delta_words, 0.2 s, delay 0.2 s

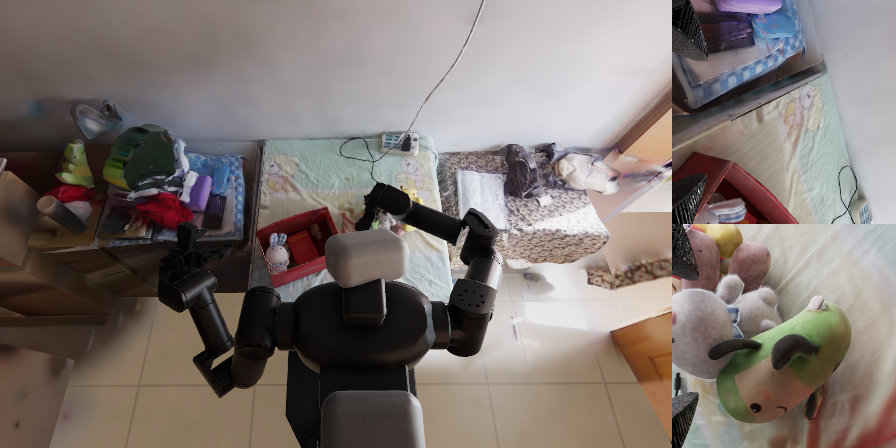R 176 1292 725, 20 93 32, -83 -2 56, 92. L -401 1160 561, 29 59 76, 92 3 -38, 92. Camera 1382, -1 89 46, 100 1 0

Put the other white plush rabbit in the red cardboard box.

R right 4 down 19 away 6 tipaway 0 close 4
